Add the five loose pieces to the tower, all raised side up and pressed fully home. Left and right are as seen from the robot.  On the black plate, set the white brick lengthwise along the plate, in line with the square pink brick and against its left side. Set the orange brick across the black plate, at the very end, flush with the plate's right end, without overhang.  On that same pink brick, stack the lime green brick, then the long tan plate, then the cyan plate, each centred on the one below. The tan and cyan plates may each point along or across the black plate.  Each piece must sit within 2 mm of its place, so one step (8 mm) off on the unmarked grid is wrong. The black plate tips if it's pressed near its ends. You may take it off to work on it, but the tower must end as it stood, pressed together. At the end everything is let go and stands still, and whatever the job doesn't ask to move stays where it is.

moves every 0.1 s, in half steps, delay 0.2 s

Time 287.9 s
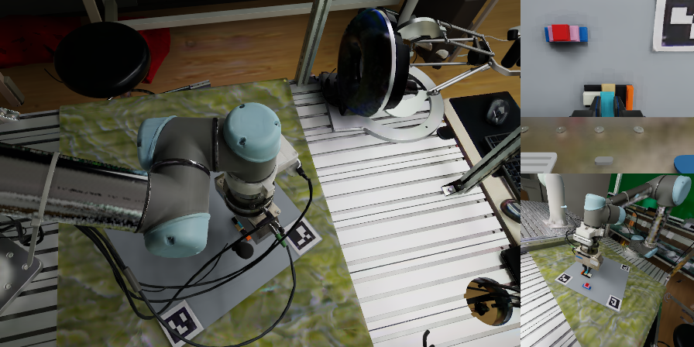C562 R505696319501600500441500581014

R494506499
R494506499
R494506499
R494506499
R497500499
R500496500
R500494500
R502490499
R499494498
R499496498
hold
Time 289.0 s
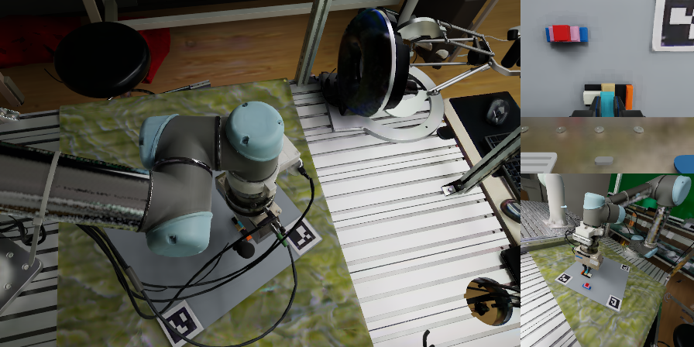C562 R505695319500600500441500581014

hold
R500498500
R502500499
R503502498
R504502500
R504504500
R502506499
R502508499
R499508498
R499506498
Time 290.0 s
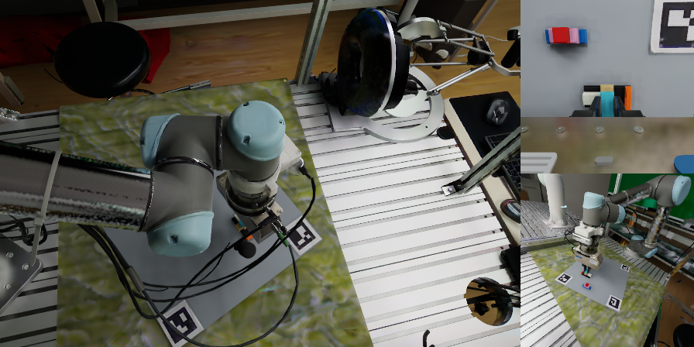C562 R506696319500600500441500581014

R499506498
R499504498
hold
hold
hold
hold
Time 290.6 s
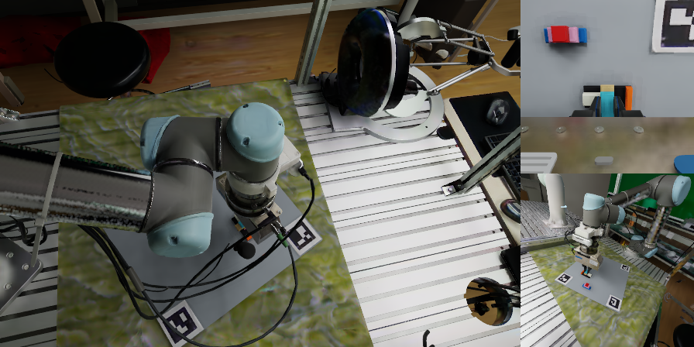C562 R506696319500600500441500581014

R498502497
R496502493
R494502499
R495502503
R495502508
R493502504
R494502502
R494500499
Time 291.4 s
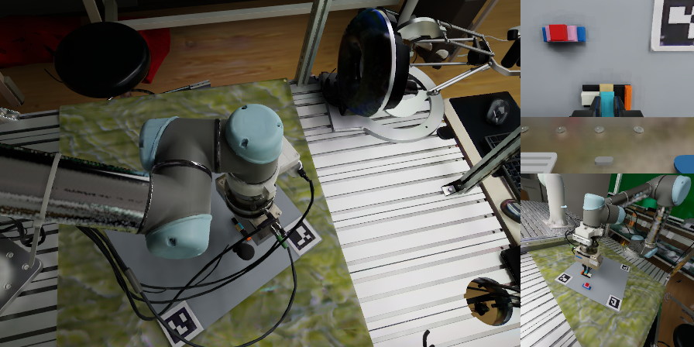C562 R505696318500600500441500581014

R496500498
R494500499
R495500503
R495500503
R496500505
R494500506
R494502506
R493504504
R494506502
R496504500
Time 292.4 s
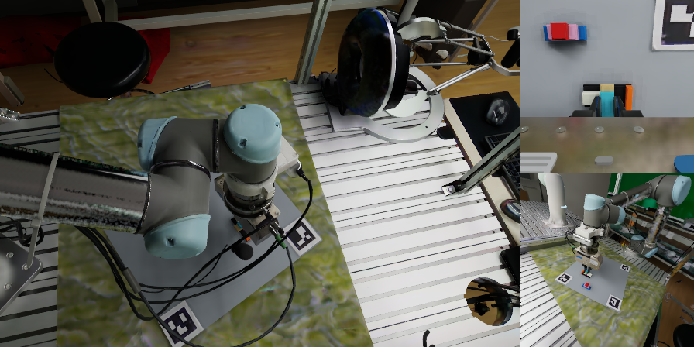C562 R505697318500600500441500581014

R496504500
R497504502
R497504502
R497504502
R497504502
R497504502
R497504502
R497504502
R497504502
R498502501
R500498500
R500482500
R500468500
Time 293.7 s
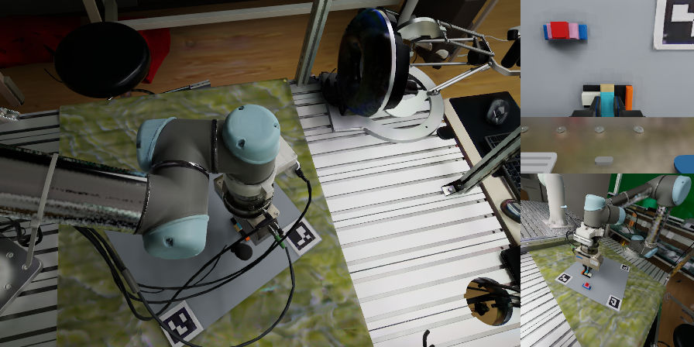C562 R505697318500600500441500581015

R515446531
R528432563500498500490
R525450558
R508480528
hold
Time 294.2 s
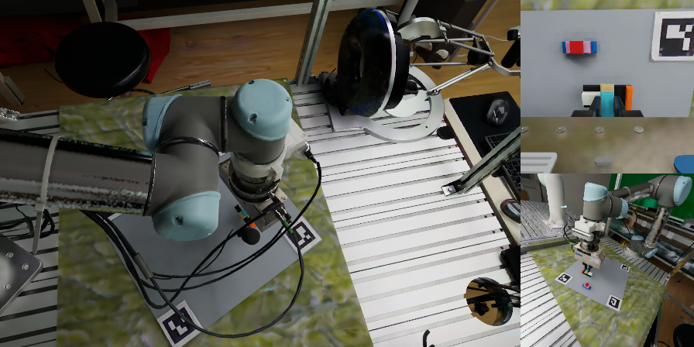C562 R508687326499600500440500580015

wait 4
R514502529
R538508582
R547512603
R530510569
R507504519
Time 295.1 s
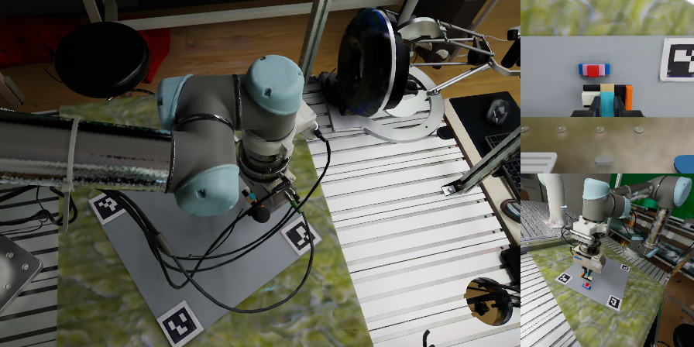C562 R513688337500600500440500580015

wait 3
R500500500
R500502500
R500504500
R500506500
R499508498
R499510498
R499508498
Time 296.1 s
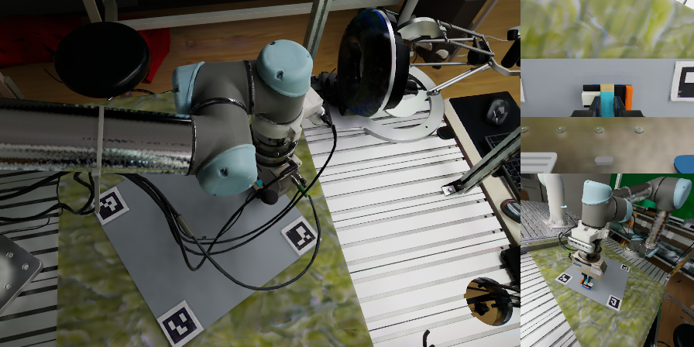C562 R514689340500600500440500580015

R500508500
R499504498
hold
hold
hold
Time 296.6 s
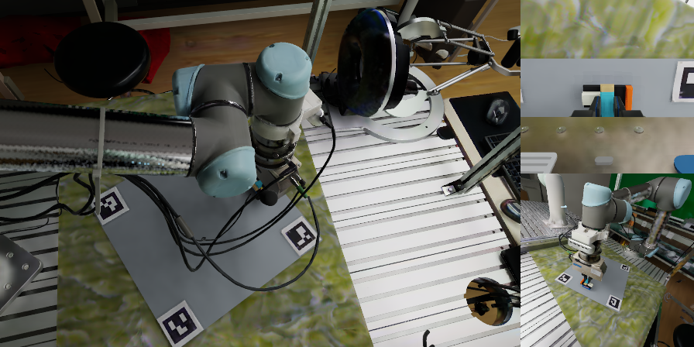C562 R514690340500600500440500580015

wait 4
R497502502
R495502503
R494502499
R495502496
R497502495
R499500498
R498500501
R497500502
R498498504
R497498502
R497500499
R498500497
R500500496
R498500497
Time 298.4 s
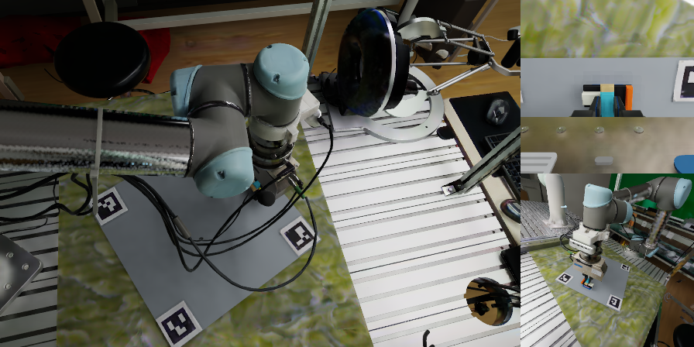C562 R513690340499600500440500580015

R499502498
R497504499
R498504501
R497504499
R497504499
R497504499
R497504499
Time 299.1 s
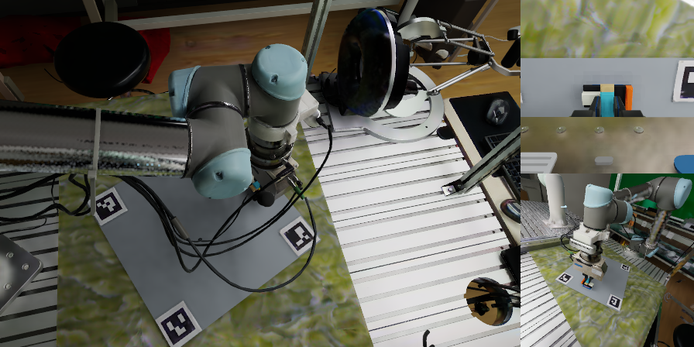C562 R513690339500600500440500580015

R497504499
R497504499
R497504499
R497504499
R498502501
R500500500
R502500499
R504500500
R507500500
R507502500
R507502500
R506500498
R509500499
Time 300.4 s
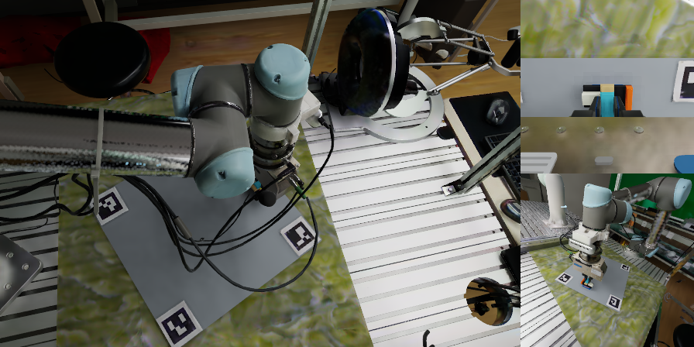C562 R514690340499600500440500580015

R506500498
R503502498
R499504498
R498504497
R499504498
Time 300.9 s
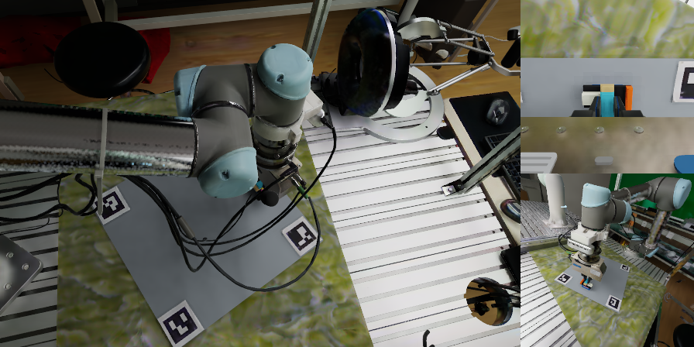C562 R514690340500600500440500580015

R499504498
R499504498
R499504498
R499504498
R499504498
R499504498
R499504498
R499502498500500500514
R500500500500500500511
R500496500500500500508
R503492501
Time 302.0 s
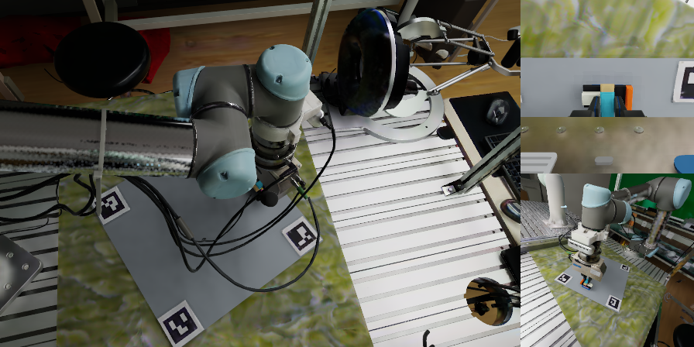C562 R514691340500600500440500580025

R503470501
R503450501
R489426498
R478418495
R463424490
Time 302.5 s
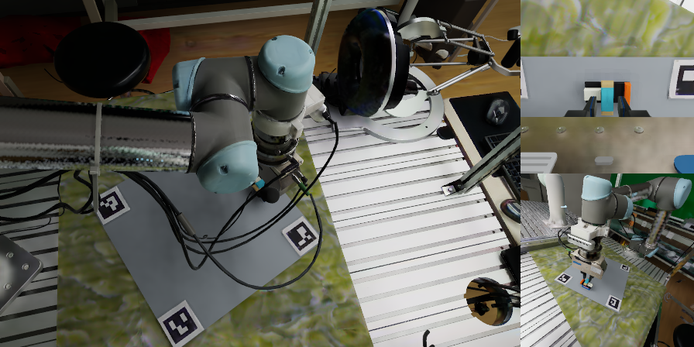C562 R514683339499600500440499580025

R459440488
R471470492
R488488496
hold
hold
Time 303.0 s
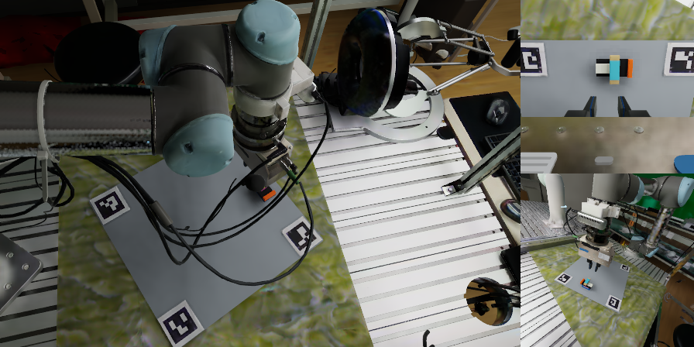C562 R507672338500600500440500580025

hold
hold
hold
hold
hold
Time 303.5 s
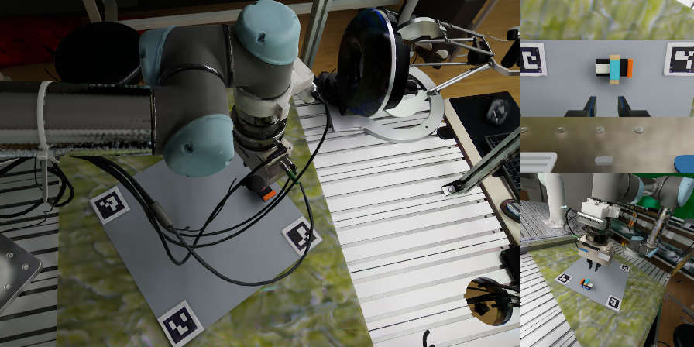C562 R507672338500600500440500580025

hold
hold
hold
hold
hold
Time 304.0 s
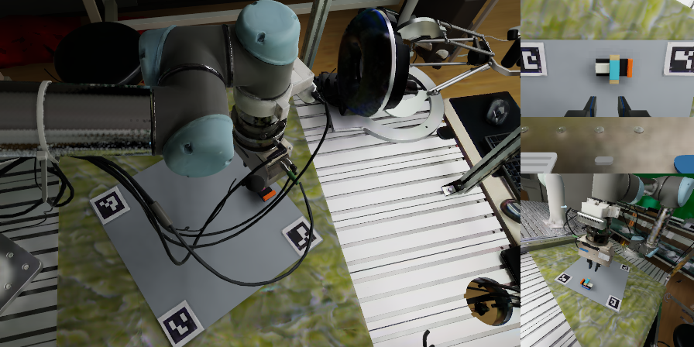C562 R507672338500600500440500580025

done
